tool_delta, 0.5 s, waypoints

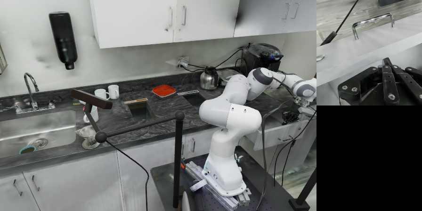R 864 827 1160, -32 95 1, -95 -32 -6, 0. Camera 763, 0 50 86, 100 0 0

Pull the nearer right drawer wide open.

R583482490502525514499
